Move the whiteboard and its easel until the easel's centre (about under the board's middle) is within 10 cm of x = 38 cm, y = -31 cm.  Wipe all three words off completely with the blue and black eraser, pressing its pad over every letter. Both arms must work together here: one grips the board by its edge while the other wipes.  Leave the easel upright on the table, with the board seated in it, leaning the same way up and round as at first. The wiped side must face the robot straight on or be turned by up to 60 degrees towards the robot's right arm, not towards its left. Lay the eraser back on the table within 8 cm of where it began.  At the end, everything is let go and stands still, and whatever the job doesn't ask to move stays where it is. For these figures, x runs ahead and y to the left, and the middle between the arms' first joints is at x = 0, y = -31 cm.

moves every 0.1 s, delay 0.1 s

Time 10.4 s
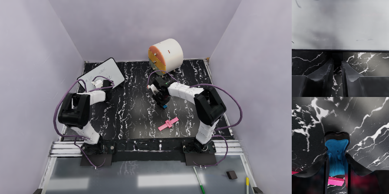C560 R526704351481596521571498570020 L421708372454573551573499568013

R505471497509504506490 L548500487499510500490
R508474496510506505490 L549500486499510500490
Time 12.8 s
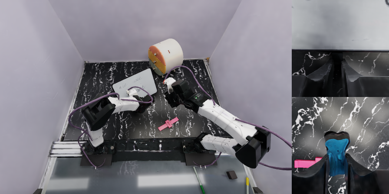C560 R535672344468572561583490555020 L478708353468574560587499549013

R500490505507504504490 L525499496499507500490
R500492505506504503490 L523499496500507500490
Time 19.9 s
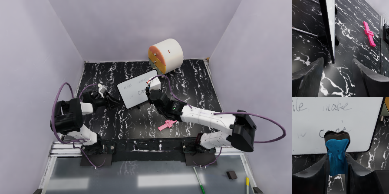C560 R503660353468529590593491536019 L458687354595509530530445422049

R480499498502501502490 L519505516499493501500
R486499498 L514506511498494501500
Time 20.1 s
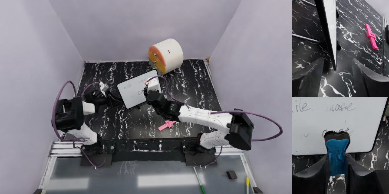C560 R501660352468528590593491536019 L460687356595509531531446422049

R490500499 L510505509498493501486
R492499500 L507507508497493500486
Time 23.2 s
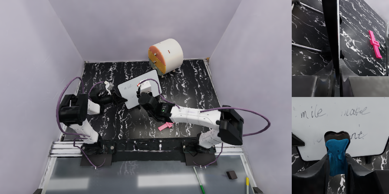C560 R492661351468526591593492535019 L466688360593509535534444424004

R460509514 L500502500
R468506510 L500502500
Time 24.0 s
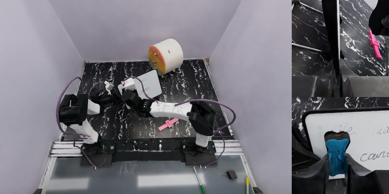C560 R471666359467526591593492536019 L466688360593509535534444424004

R472505512 L500502499
R477510512 L500502499
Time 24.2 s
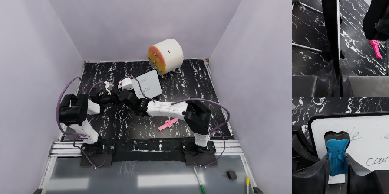C560 R465667362466525591593494536019 L466688360593509535534444424004

R485513512499498498490 L500502499
R492510513 L500502500
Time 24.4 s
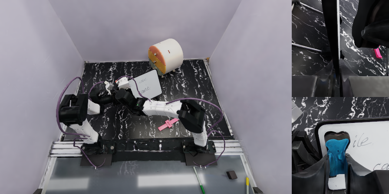C560 R462669363467525591593493536019 L466688360593509535534444424004

R499508515 L500502499
R512504515500497498490 L500502499
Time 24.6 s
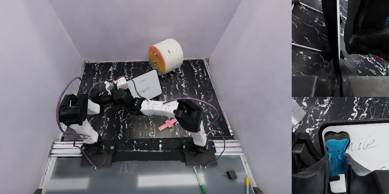C560 R461670364466525591593493536019 L466688360593509535534444424004

R524500520 L500502499
R535501523500497498490 L500502499
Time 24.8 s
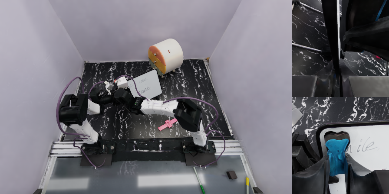C560 R462671366466525591593493536019 L466688360593509535534444424004

R544500522499497498490 L500502499
R538497520 L500502499
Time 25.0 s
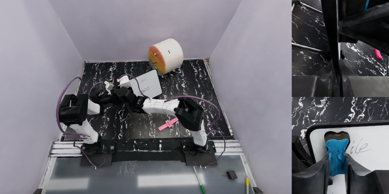C560 R466672369465526590592494538019 L466688360593510536535444425004

R540495522 L500502499
R543497523 L500502498
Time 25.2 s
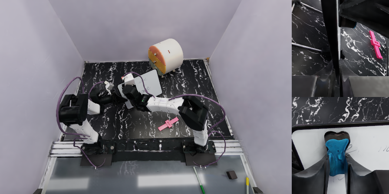C560 R471671372465526590593495538019 L466688360593510536535444425004

R538499518501498497490 L500502498
R543499522501499497490 L500502498
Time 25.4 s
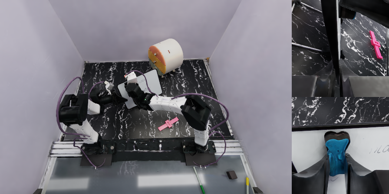C560 R476671374465526590593495538019 L466688360593510536535444425004

R543499523501499497490 L500502498
R536501518500498497490 L500502498
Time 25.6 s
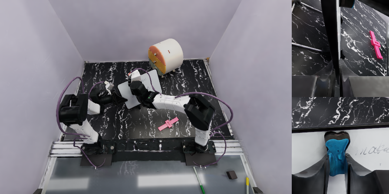C560 R479670376465526590592495538019 L466688360593510536535444425004

R542501521500499497490 L500502498
R545501522500499497490 L500502498
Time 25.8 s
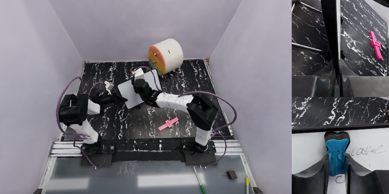C560 R484669379464526590592496538019 L466688360593510537535444425004

R539502517500499497490 L500502497
R542505517500499497490 L500502497
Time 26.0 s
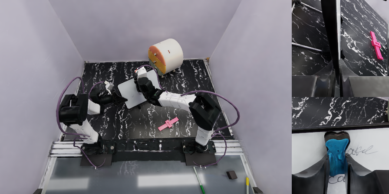C560 R489669382465526590593496538019 L466688360593510537536444425004

R541508514500499497490 L500502497
R539518506501498497490 L500502496
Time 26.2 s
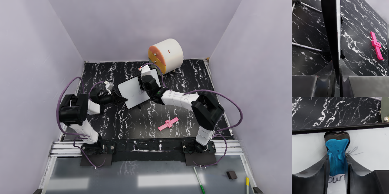C560 R493669384465526590593496537019 L466688361592510537536444425004

R538527499500498496490 L500502496
R530537489500498496490 L499502496
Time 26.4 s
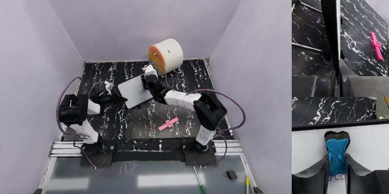C560 R499671386466524591593496536019 L466688361592510537536444425004

R521542481499497496490 L499502496
R505537476499497497490 L500502496
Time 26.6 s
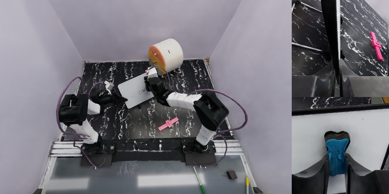C560 R502676384466524591593495536019 L466688361592510537536444425004

R494533474498497497490 L499502496
R480525473498498497490 L499502496
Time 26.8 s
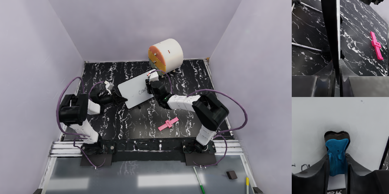C560 R503680381466525591593494536019 L466688361592510537536444425004

R468519472499498498490 L499502496
R476514479 L499502496
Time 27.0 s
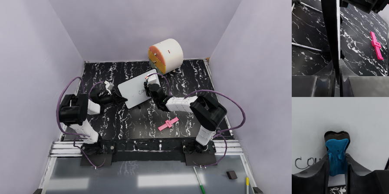C560 R500682378466525591593493537019 L466688361592510537536444425004

R473510481 L499502496
R470503484 L499502496
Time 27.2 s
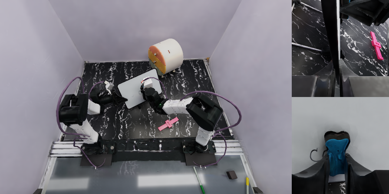C560 R495685373465526590592491538019 L466688361592510537536444425004

R475500488 L499502496
R475500484 L499502496
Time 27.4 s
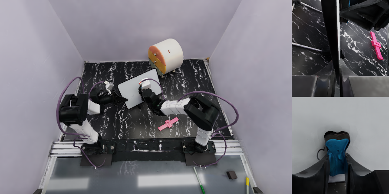C560 R490685372466525591593491537019 L466688361592510537536444425004

R479501483 L499502496
R494496480 L499502496
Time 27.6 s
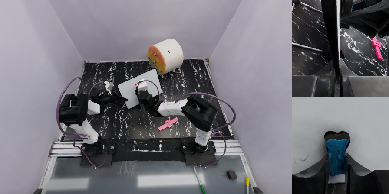C560 R487684370465524590592493538019 L466688361592510537536444425004

R505490475 L500502496
R526479473 L499502496
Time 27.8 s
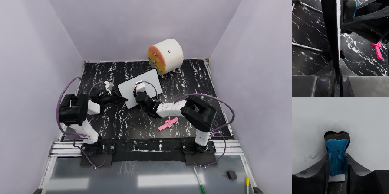C560 R484684366464525590592493539019 L466688361592510537536445425004

R543467471 L499502496
R558458472 L499502496
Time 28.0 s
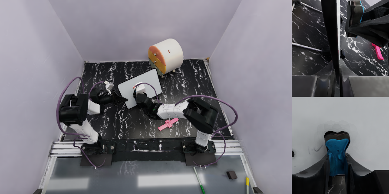C560 R488680362464525590592493539019 L466688361592510537536445425004

R563457474 L499502496
R566464476498501497490 L499502496
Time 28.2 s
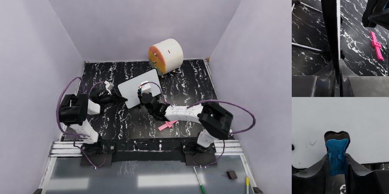C560 R495669358463522590592495538019 L466688361592510537536445425004

R568473477497500494490 L499502496
R550492483495499493490 L499502496
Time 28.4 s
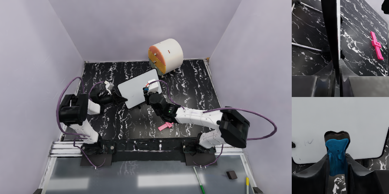C560 R502662355464519591593497537019 L466688361592510537536445425004

R531509488494498491490 L499502496
R512523491494497490490 L499502496
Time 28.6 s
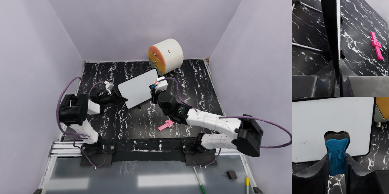C560 R510655354466518592594499535019 L466688361592510537536445425004

R507529494494496490490 L499502496
R505524495495497492490 L500502496
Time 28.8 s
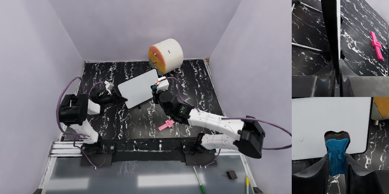C560 R511657353466520592594497535019 L466688361593510537536445425004

R505521496496497493490 L500502496
R504517496497497494490 L499502496
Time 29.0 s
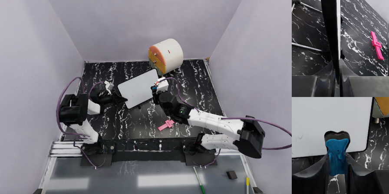C560 R511659353466522591593496536019 L466688361593510537536445425004

R502510497498498496490 L499502496
R501504499 L499502497
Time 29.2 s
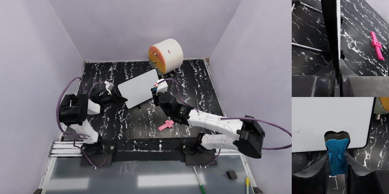C560 R512662352465526590592493538019 L466688361593510537536445425004

L499502497
R500498501 L499502497
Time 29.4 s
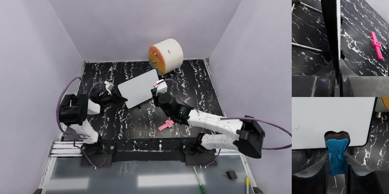C560 R512663351464527589592492539019 L466688361593510537536445425004

R500497501 L499502497
R500497501 L499502497
R500497501 L499502497
R500497501 L499502497
R500498501 L499502497
R500497501 L499502497
R500498501 L499502497
R500498501 L499502497
R505507499494501498490 L499501498499501500540
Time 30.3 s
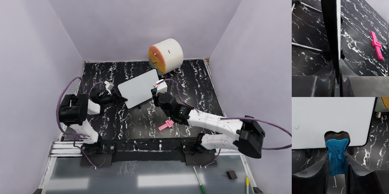C560 R512663351464527589592492539019 L466688361593510537536445425004

R510517497487501494490 L500501498499501500540
R514525495480501491490 L498498498499501500537
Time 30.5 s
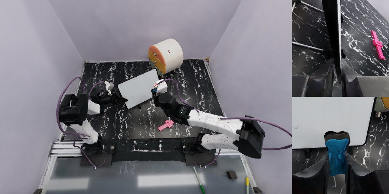C560 R514665352466530589592491538019 L466691360592512537537444426041

R514528493476500490490 L497491501501501499507
R513531490474500489490 L488486498
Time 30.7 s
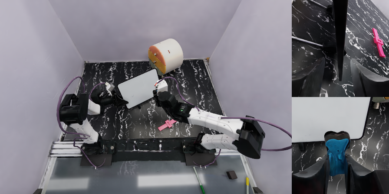C560 R516668352469540586592490538019 L466692359592513536537443426048

R514535487472499489490 L480483495502501498500
R515537484471499488490 L470477488503502497500
